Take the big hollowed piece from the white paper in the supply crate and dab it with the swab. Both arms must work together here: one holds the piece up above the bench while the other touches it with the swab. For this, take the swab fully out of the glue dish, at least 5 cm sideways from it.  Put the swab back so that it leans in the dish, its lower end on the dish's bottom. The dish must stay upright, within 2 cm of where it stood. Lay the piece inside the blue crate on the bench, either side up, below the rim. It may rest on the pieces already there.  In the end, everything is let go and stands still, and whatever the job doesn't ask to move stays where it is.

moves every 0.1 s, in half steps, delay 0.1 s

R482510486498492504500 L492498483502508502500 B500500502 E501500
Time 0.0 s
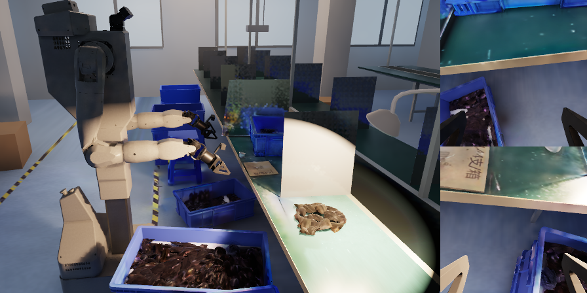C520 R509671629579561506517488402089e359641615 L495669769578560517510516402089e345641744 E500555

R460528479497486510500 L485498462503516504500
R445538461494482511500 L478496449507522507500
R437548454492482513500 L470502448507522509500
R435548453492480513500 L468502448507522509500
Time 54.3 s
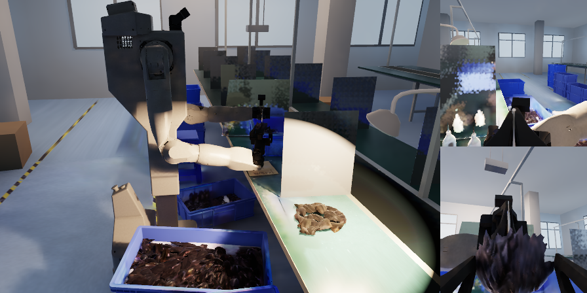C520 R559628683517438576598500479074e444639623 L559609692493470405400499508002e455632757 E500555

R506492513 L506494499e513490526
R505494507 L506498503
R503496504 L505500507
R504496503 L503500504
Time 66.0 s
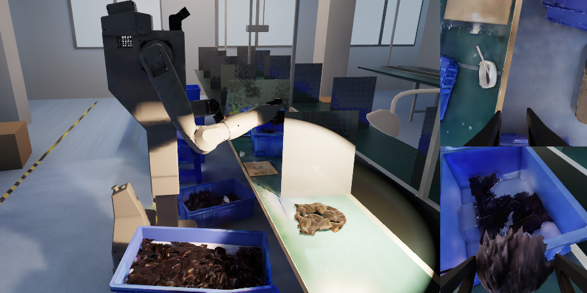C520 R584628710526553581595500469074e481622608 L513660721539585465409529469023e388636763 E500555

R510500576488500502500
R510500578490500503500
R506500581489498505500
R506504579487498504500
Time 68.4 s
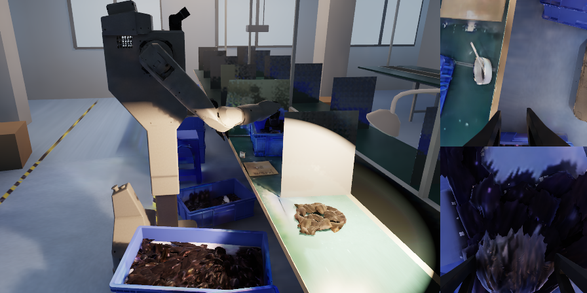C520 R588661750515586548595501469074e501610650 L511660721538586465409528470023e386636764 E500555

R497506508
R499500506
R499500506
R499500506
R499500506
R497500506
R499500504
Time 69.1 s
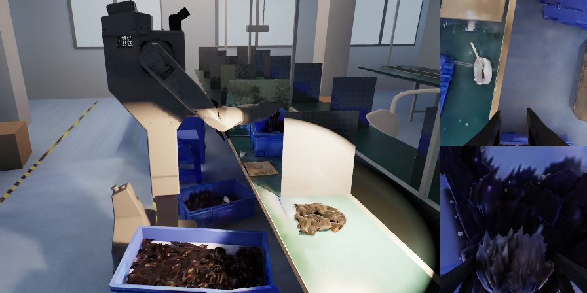C520 R588662750515587547595501469073e501610651 L511660721538586465409528470023e386636764 E500555

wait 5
R500508500
R500516500
R498516500
R498518500
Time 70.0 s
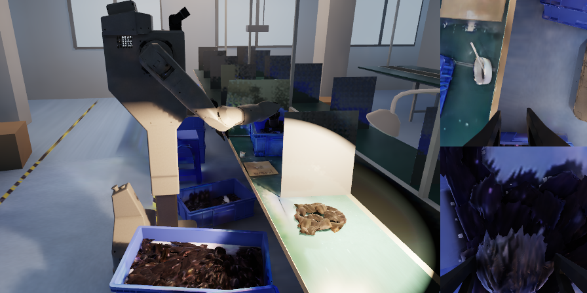C520 R588662751515587548595500470073e501610651 L511660721538586465409528470023e386636764 E500555

R498520500
R498518498
R498518498
R498520498
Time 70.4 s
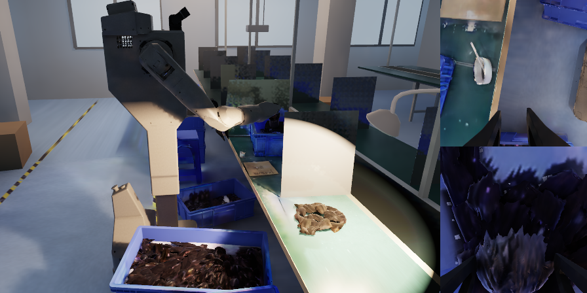C520 R589664751515587548595500470073e501610652 L511660721538586465409528470023e386636764 E500555

R498520498
R496520499
R496522499
R496522499
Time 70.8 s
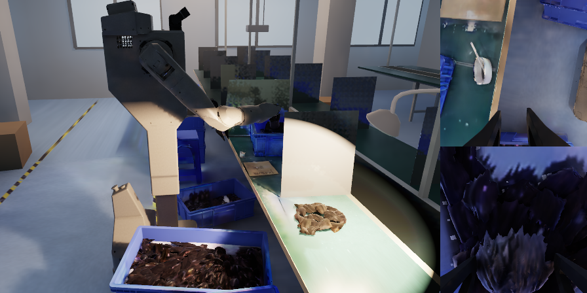C520 R589666751515586548595500470073e501610653 L511660721538586465409528470023e386636764 E500555

R496524497
R496524497
R494520499
R494522499
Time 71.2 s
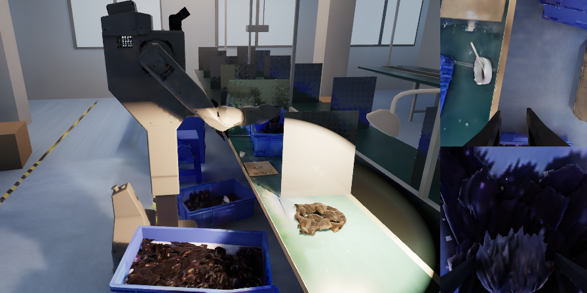C520 R589668751515586548595500470073e500610654 L511660721538586465409528470023e386636764 E500555

R494526499
R500500500500500500500
R500500500
R500504498
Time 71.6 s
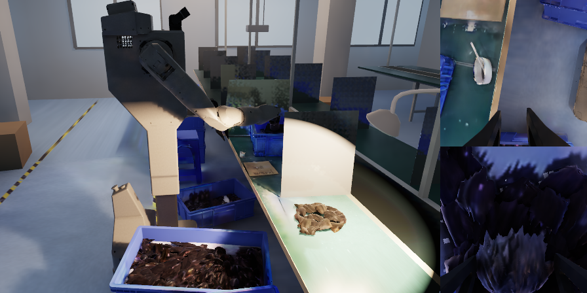C520 R590668752516586548595499470073e500610654 L511660721538586465409528470023e386636764 E500555

R498508498
R496508499500500500515
R496508497500500500515
R496506497500500500510
R500504498
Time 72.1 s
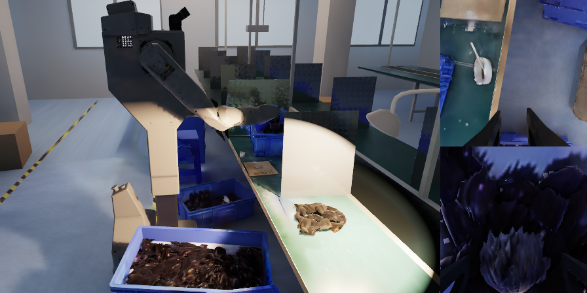C520 R590668752516586548595499470087e500610654 L511660721538586465409528470023e386636764 E500555

R500504500
hold
R497484492504500499500
R494464485508500497500
R491440473515502496500
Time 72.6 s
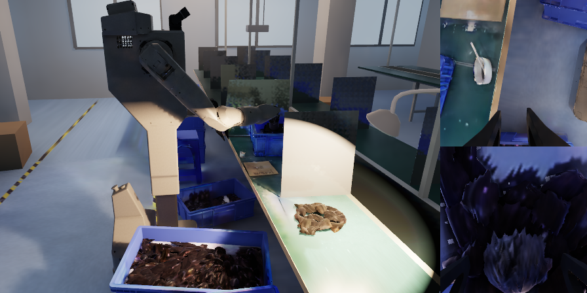C520 R589666753516585550596499471087e500611652 L511660721538586465409528470023e386636764 E500555

R495428459519504496500
R494422455521502495500
R489424458521502495500
R485422462521502497500
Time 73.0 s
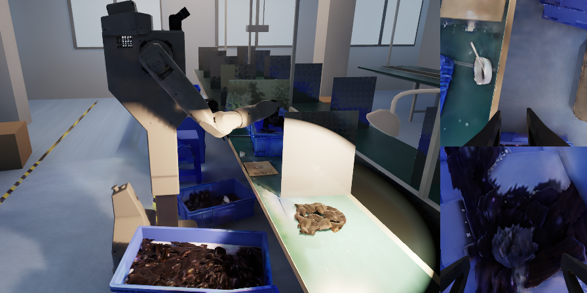C520 R588650746520577561595499470087e497615641 L511660721538586465409528470023e386636764 E500555

R485422464521502497500
R491456477512500498500
R495490489
R498508498
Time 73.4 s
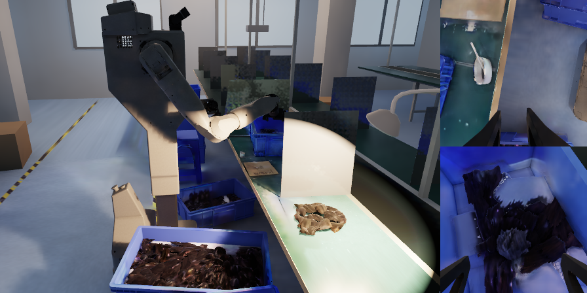C520 R586636740523569569595499468087e494618633 L511660721538586465409528470023e386636764 E500555

R496506501
R496504501
R498504502
R498504500
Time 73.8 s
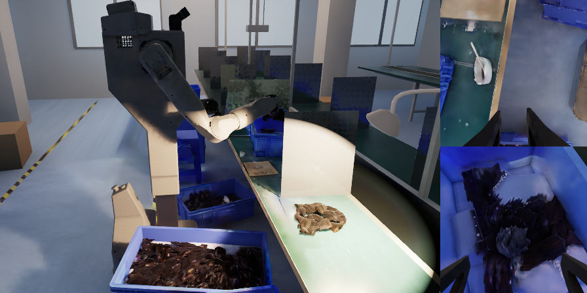C520 R586637740523569568595499469087e494618632 L511660721538586465409528470023e386636764 E500555

hold
hold
hold
hold
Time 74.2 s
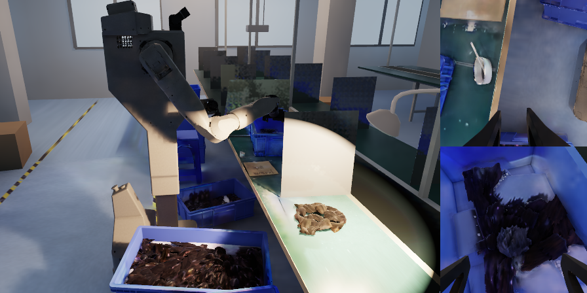C520 R586637740523569568595500469087e493618632 L511660721538586465409528470023e386636764 E500555

hold
hold
hold
hold
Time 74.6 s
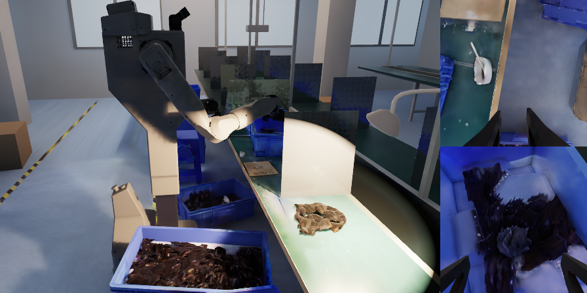C520 R586637740523569568595500469087e493618632 L511660721538586465409528470023e386636764 E500555

hold
hold
hold
hold
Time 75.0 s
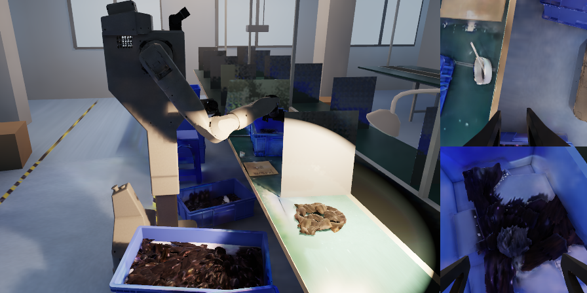C520 R586637740523569568595500469087e493618632 L511660721538586465409528470023e386636764 E500555

done
